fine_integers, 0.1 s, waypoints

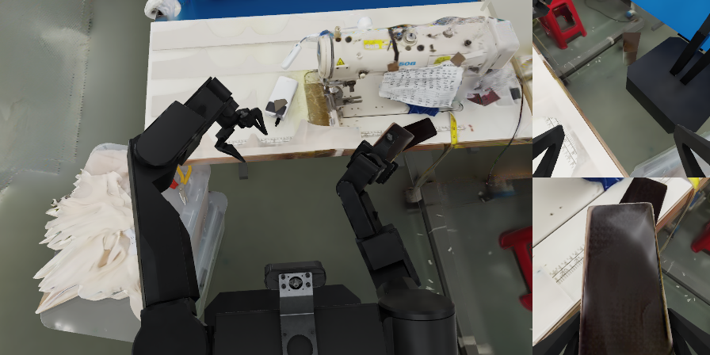R 473 -297 52, 49 -50 -71, -71 -70 -1, 71. L 505 63 120, -49 -59 -64, -77 64 0, 99. Camera 8 39 1108, 37 -1 -93, -6 -100 -2
47332,-29651,5217,24585,-10344,10099,7130,50489,6283,11992,9804,-20960,4567,9923

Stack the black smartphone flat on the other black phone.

49930,-32697,5298,22629,-12986,9301,5259,50510,6283,12032,9823,-20978,4465,9954
